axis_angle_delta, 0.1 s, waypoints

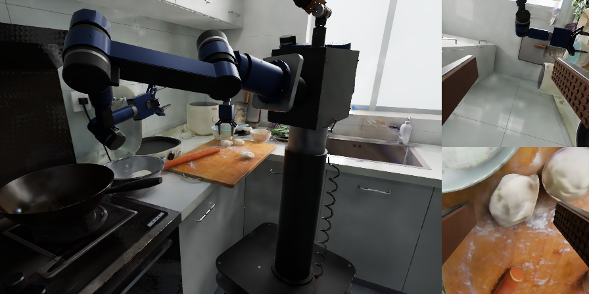R 518 -150 85, 0 0 -100, -92 -40 0, 71. L 438 297 361, 22 -96 17, -10 -20 -97, 69. Camera -453 883 490, 66 -68 -32, -71 -70 0

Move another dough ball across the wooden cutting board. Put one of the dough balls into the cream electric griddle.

right position: 0.0 -0.1 0.0; rotation: 0.52 -0.21 -0.83 0.2; gripper: 7.2
left position: -5.7 -8.6 -3.8; rotation: 0.41 -0.14 -0.90 17.9; gripper: 7.0
